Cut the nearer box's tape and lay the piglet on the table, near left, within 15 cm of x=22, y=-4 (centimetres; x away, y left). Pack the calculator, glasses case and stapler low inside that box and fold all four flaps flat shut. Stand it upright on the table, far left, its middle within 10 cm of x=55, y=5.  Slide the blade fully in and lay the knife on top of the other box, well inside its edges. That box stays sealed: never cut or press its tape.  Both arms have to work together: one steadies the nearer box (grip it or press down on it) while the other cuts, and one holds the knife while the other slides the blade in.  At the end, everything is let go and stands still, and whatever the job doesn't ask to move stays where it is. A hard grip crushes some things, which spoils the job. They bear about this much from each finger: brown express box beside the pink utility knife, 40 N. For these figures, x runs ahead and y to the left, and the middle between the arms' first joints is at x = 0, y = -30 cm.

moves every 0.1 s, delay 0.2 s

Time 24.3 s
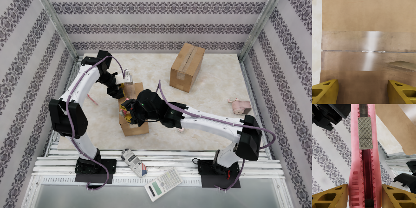C560 R463673340417549526528578444034 L457695380542590510519502402051

R488518497 L501513498496500501500
R489520497 L500513498496500501500
R490523497 L500513498496500501500
R491525497498498498490 L500513498496500501500
R500500500500500500490 L500513498496500501500
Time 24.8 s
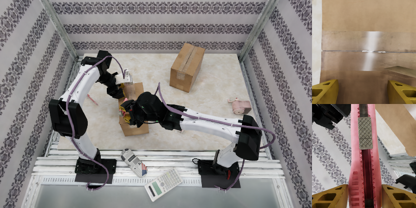C560 R462674339416546528525580445034 L457695380542590510519502402051

R500500500 L500513498496500501500
L501513498496500501500
L501513498496500501500
R502503500 L500513498496500501500
R503505500 L500513498496500501500
R505508500499499499490 L500513498496500501500
R507510500499498498490 L501513498496500501500
R508512500498498498490 L500513498496500501500
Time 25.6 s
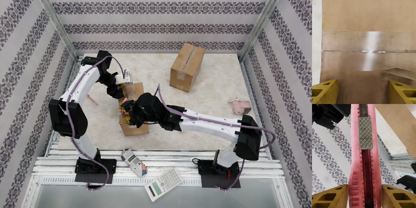C560 R462674340415545528524580446034 L457695380542590510519502402051

R507514499498498497490 L500513498496500501500
R508516500497498497490 L500513498496500501500
R507517501497498497490 L500513498496500501500
R509518501497498497490 L500513498496500501500
R510519501497498496490 L500513498496500501500
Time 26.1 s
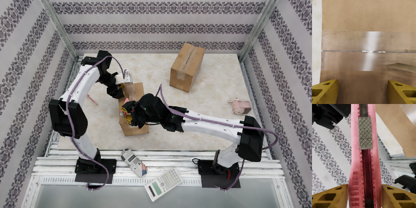C560 R464674339415544528525581447034 L457695380542590510519502402051

R511521501497498496490 L500513498496500501500
R512522501496499495490 L500513498496500501500
R513522501496499495490 L500513498496500501500
R513523502496499495490 L500513498496500501500
R514524502496500495490 L500513498496500501500
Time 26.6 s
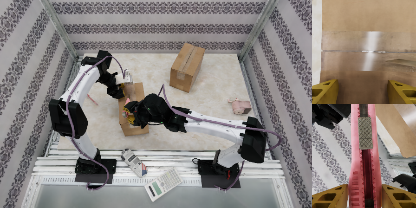C560 R466674339414542527524582448034 L457695380542590510519502402051

R514525502495500494490 L500513498496500501500
R512522501496500495490 L500513498496500501500
R514521501496500495490 L500513498496500501500
R514522502496500495490 L500513498496500501500
R512525502496500494490 L500513498497500502500
